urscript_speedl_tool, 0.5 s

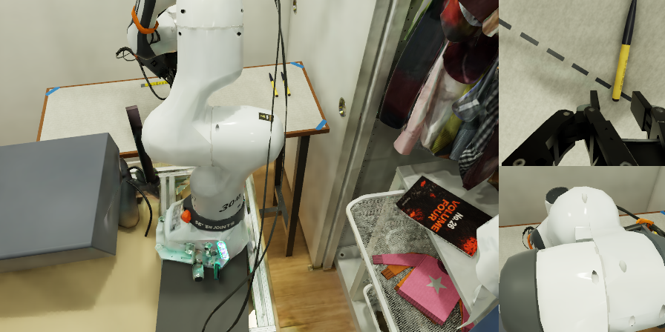R -228 900 1085, -1 100 -1, -66 0 76, 38. Camera 932, 0 76 65, 100 0 0

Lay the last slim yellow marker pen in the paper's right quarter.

speedl(in_tool([0.042, 0.016, -0.003, 0.00, 0.00, 0.10]), a=5)
rq_move(147)
